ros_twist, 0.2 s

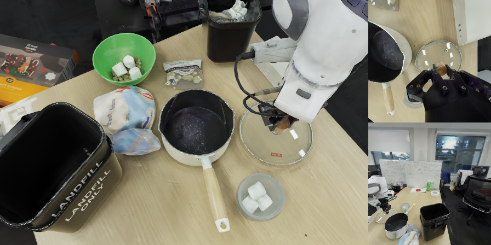R 634 59 65, 0 1 -100, 7 100 0, 37. Camera 848 -225 632, -43 12 -89, 27 96 0

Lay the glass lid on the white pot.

twist: {linear: {x: -0.002, y: -0.005, z: 0.201}, angular: {x: 0.00, y: 0.00, z: 0.00}}
gripper: {position: 0.000}
